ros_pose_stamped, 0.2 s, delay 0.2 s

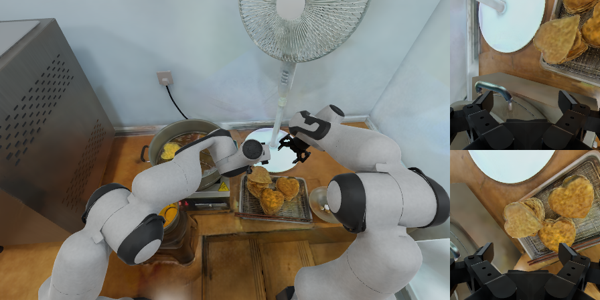R 581 -378 347, 10 39 -92, -65 -68 -35, 85. L 571 -175 351, 51 -3 -86, -86 -8 -51, 85. Camera -58 -64 1201, 63 -2 -77, -6 -100 -3
right_pose: {position: {x: 0.5806, y: -0.3777, z: 0.3470}, orientation: {x: -0.915, y: 0.348, z: 0.024, w: 0.202}}
right_gripper: {position: 0.0849}
left_pose: {position: {x: 0.5713, y: -0.1753, z: 0.3510}, orientation: {x: -0.704, y: 0.658, z: -0.204, w: 0.173}}
left_gripper: {position: 0.0850}

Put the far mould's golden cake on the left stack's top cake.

finished: true
